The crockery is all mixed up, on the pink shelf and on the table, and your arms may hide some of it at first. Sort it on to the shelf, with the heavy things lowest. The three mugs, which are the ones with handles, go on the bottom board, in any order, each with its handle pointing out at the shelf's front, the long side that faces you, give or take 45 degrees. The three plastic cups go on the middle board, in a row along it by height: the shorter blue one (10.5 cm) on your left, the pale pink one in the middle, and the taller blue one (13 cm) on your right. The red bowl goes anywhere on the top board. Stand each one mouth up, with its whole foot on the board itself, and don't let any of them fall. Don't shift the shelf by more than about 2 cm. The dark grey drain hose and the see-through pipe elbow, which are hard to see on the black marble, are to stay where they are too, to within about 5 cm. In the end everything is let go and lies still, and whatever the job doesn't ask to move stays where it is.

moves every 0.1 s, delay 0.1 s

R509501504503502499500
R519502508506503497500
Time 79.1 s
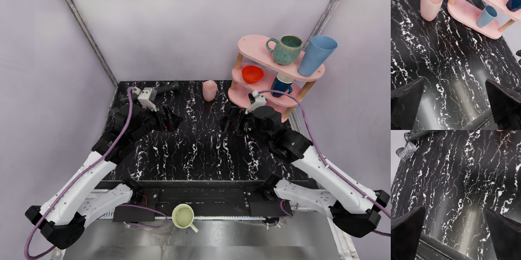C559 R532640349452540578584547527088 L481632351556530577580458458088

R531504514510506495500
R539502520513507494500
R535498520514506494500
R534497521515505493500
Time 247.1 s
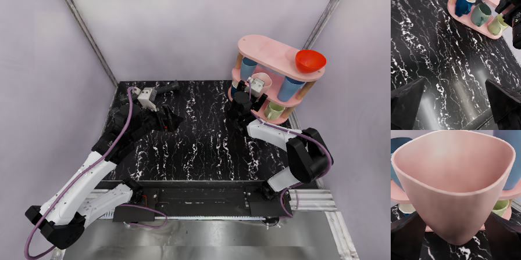C559 R573645394563497578577507437078 L481632351556530577581458458088

R504512509494498496490
R504512509494498496490
R503512510494498497490
R502512511494498497490
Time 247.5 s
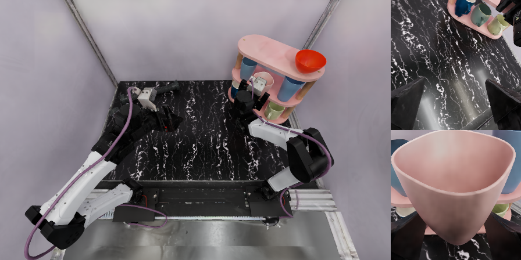C559 R575645395563497578578507437078 L481632351556530577581458458088

R500512509494498497490
R498510508495498497490
R496509507495498497490
R496509507496498497490
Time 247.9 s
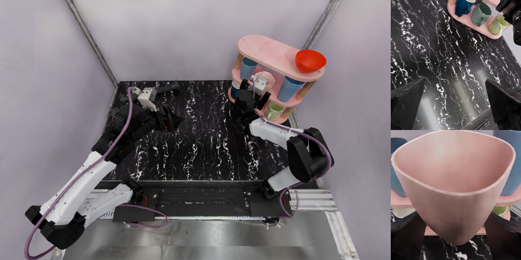C559 R576646396563498578578506438078 L481632351556530577581458458088

R496509506496499497490
R496509506496499498490
R497507505496499498490
R498503503
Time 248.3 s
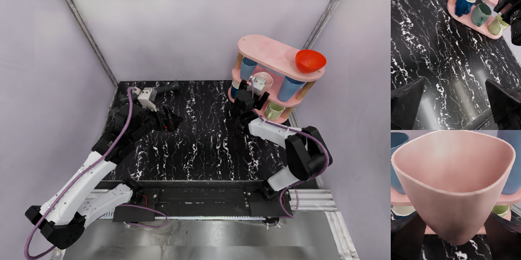C559 R576648397562499578578503438078 L481632351556530577581458458088

hold
hold
hold
hold
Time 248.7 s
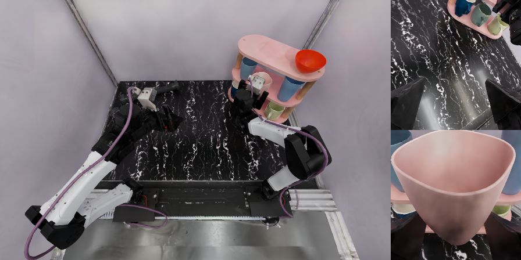C559 R575648398561500579579502439078 L481632351556530577581458458088

hold
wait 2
R504498505
R508497509
R508498509
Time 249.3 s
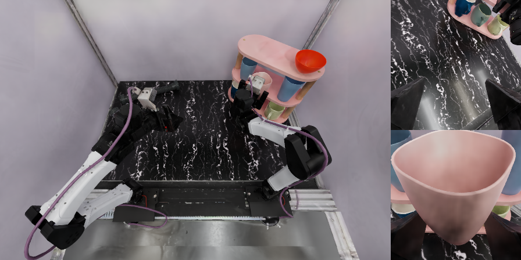C559 R576648398562500579579502438078 L481632351556530577581458458088

R504500506
R499502502
R497502501
R498501501
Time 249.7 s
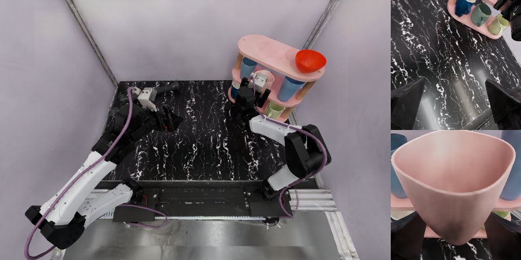C559 R578647400562500578578502438078 L481632351556530577581458458088

R498501501
R498501500
R498501500
R502501504
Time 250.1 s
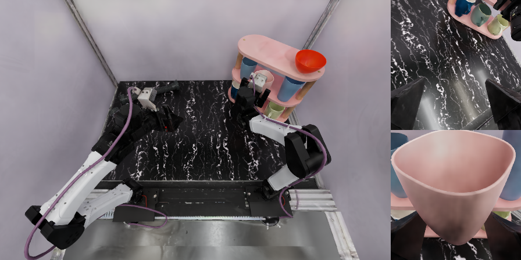C559 R578647400562500579579502438078 L481632351556530577581458458088

R506500508
R509500512
R513499513
R517499517
R519499521
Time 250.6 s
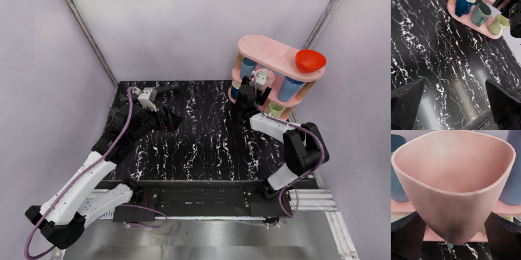C559 R580648404562500579579501438078 L481632351556530577581458458088

R523499526
R523499528
R516499520
R513499518
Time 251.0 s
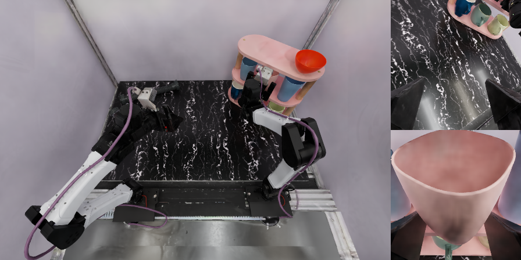C559 R587648411563500578578501437078 L481632351556530577581458458088

R511499515
R511499514502499499490
R510503511
R507506508
